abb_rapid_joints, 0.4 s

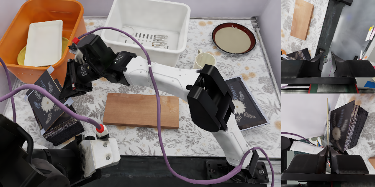R joints 60 128 110 -13 -33 58, 193 271 197, -11 89 -44, 30 -40 -87, 3. L joints -121 58 80 -85 -27 -42, -42 128 278, 19 -58 -80, -95 -32 0, 25. Camera -118 8 775, 48 2 -88, 3 -100 -1
T_ROB_R: MoveAbsJ [60.1,127.8,109.7,-13.3,-32.7,57.9], vmax, fine, tool0;
T_ROB_R: g_MoveTo 2.8;
T_ROB_L: MoveAbsJ [-120.6,58.5,80.4,-84.7,-26.5,-42.1], vmax, fine, tool0;
T_ROB_L: g_MoveTo 25.4;

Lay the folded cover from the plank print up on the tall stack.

T_ROB_R: MoveAbsJ [61.4,130.2,115.8,-23.6,-26.7,52.0], vmax, fine, tool0;
T_ROB_R: g_MoveTo 32.4;
T_ROB_L: g_MoveTo 35.9;
